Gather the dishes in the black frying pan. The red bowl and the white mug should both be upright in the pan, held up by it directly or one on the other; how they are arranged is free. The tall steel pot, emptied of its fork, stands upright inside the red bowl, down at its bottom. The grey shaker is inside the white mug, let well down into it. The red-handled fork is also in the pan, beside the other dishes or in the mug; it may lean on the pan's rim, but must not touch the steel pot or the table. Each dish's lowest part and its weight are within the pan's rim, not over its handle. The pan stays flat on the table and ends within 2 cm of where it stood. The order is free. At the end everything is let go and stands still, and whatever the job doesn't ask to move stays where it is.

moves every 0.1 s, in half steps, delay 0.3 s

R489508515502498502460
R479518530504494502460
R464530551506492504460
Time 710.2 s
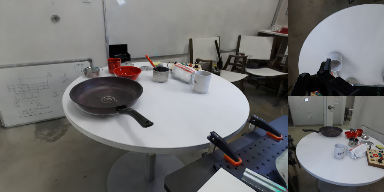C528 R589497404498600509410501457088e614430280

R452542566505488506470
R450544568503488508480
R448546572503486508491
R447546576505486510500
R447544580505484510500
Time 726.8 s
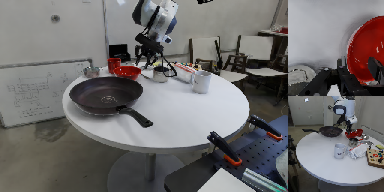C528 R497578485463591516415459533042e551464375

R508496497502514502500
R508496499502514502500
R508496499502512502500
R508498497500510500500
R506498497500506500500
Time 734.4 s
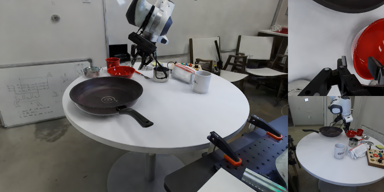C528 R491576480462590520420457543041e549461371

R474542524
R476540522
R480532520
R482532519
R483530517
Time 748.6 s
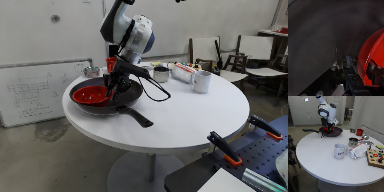C528 R465593422461591484416458466026e545457365

R584414547505502484511
R566440526503502486500
R564454527501502486500
R565460536501504486500
R572460548503504484500
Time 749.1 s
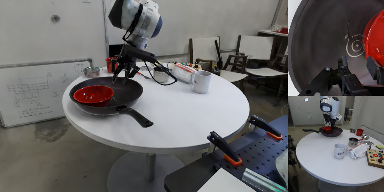C528 R474580435464593491415463463039e550450363

R557460537501504488500
R554458545501504488500
R554458553503504488500
R561458565505504486500
R550462550501504490500
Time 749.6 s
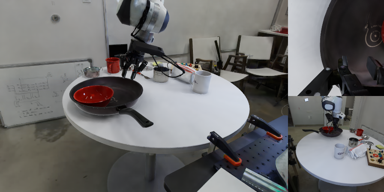C528 R483578444469595495413470462039e552449364

R552464552501504490500
R553468559503504488500
R560468571505502486500
R546474554503504488500
R547474558503504488500
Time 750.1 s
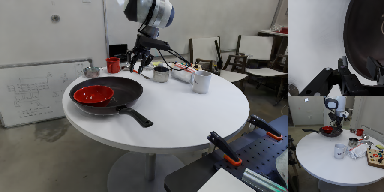C528 R491574453473596499411474461039e554449365

R551476564503504486500
R558474575503504486500
R547476558501504488500
R549478562503504488500
R550480568505504486500
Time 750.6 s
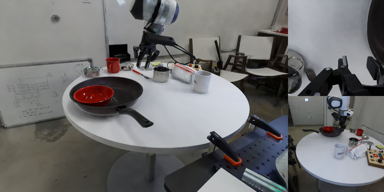C528 R500572465478597505410481460039e555451368

R558480577507504485500
R545482560503504486500
R543494558503504486500
R538502551505504486500
R536508551505504486500
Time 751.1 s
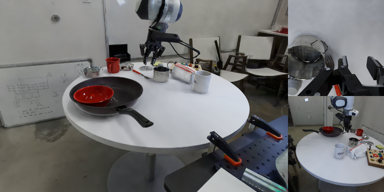C528 R508571476482598509409487460039e556454371

R532508547505506486500
R527502542505506488500
R519502534505506488500
R514500527505504490500
R510500523505504492500
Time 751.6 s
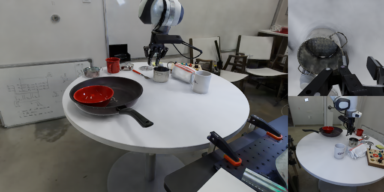C528 R514575485488598512409493460039e555459375

R508498521507506493500
R508498519507506493500
R509498517505506492500
R509494515505506492500
R507488515504504494500
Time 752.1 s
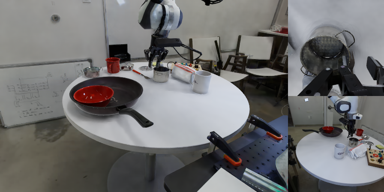C528 R515579487490599514408496460039e554463377

R507482515504504494500
R505480512502504494500
R505478510502504494500
R505478510502504494500
R505480508502504496500
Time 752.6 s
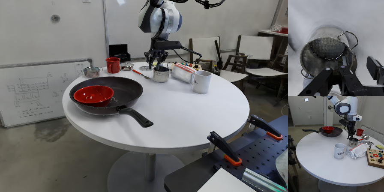C528 R516582488491598515408498460039e553465378

R506484502
R504490496
R503494492
R501496490
R501496490
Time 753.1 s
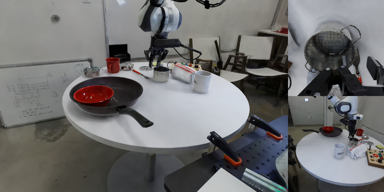C528 R516579490493598517408500462039e553465378

R501496492
R502496494
R502498494
R502500496
R502502496
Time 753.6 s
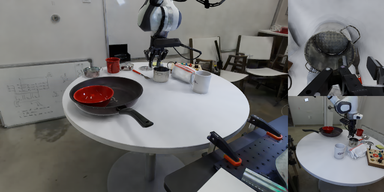C528 R516579490494598517407500462039e553464377

R502502496
R502502496
hold
hold
hold
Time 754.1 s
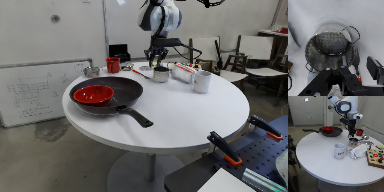C528 R516579490494598516407500462039e553464377

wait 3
R500514502
R502530504
R501546508
R501558512
R499562518
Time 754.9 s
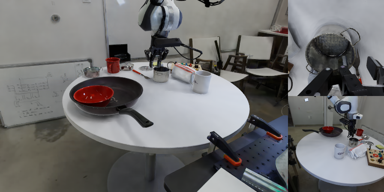C528 R517579489494599516407500462039e553464377

R498562520
R496546522502500502461
R494530526504500502461
R492516527504500502464
R492510527504500504474
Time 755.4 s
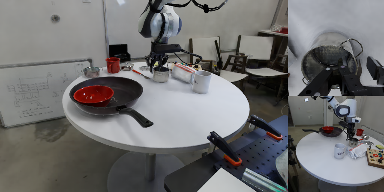C528 R518587487495599515407501462038e553466378

R492510527504500504484
R494512526502500502494
R494512524
R495512518
R495512508
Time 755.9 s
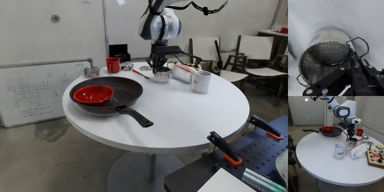C528 R517588488495599515407501462004e553468379

R498512500
R500512494
R501512492
R501512490
R501510488
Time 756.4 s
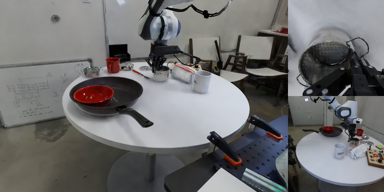C528 R517588491494598517407501462004e553470380

R503508486
R503506486
R503506486
R505494482
R506484476
R511458465
R516434453
R521410442
R524390434
R521406438
R521430444
R522456452
R522472458496496496496
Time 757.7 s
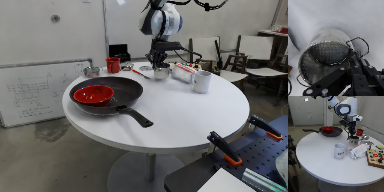C528 R517581490493598518407500463004e554465378

R521476464496496496496
R519474467
R516474473
R512478475
R510490481
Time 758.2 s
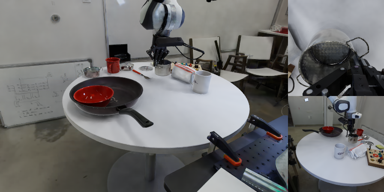C528 R518577486492598517407499463004e555459375

R507500487
R506506495
R502508502
R500506506
R497504510
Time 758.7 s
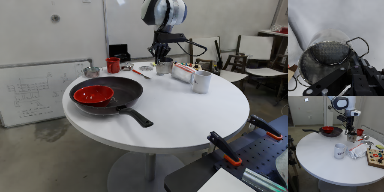C528 R519573483493598516408500462004e556455372

R497502510
R497502510
R497502510
R497502510
R497502510
R497504510
R497504508
R500504506
R500504504
hold
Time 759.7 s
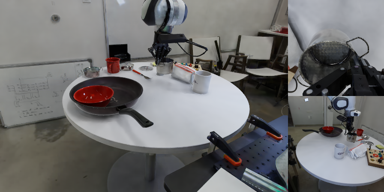C528 R520573482493599516408500462004e556455372

hold
hold
hold
hold
hold
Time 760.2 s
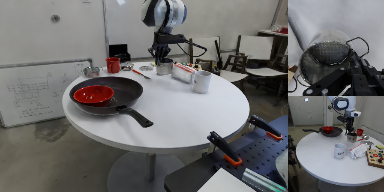C528 R520574483494599516408500462004e555456373

R487486489
R473474482
R453466462
R437460443
R433460434
R434464422
R439468417
R443472411498504498496
R466478427498506498496
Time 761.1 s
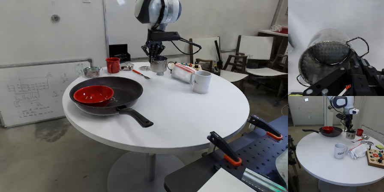C528 R510570480492598517408500460004e553454370

R466478427498506498496
R464478427498506498496
R455476420
R466480431
R462480429
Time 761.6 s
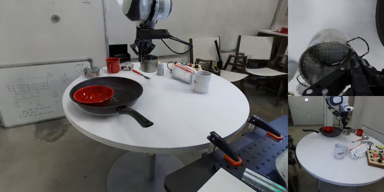C528 R497566469492598516408499460004e550451364

R462480427
R455478420
R469480433
R466480429
R464478427
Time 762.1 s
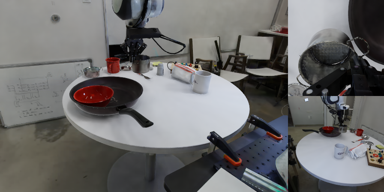C528 R486564460492598517408499461004e548449359

R457478420
R469480433
R466480431
R464480429
R456478424
